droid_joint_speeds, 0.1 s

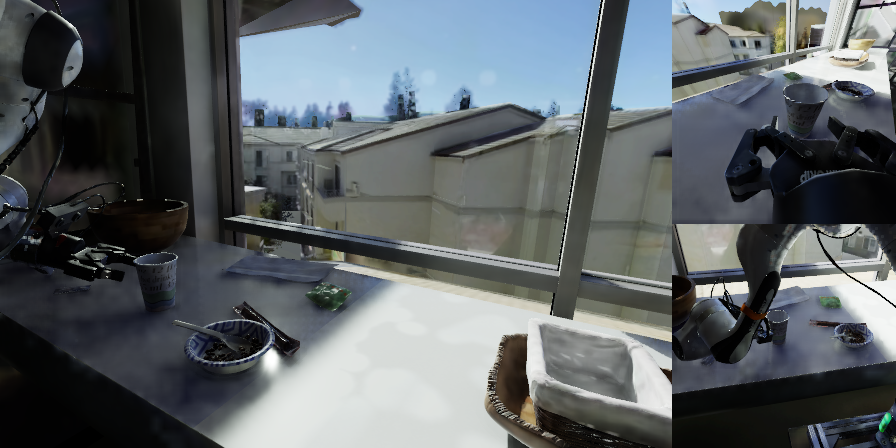R joints 33 45 31 -108 -78 79 -24, 439 312 87, 60 -73 -32, -77 -63 0, 87. Camera 5 -468 374, 84 49 -22, 51 -86 2

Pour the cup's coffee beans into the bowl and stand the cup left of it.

[-0.08, 0.03, -0.10, -0.05, -0.11, 0.13, 0.02, 0.00]
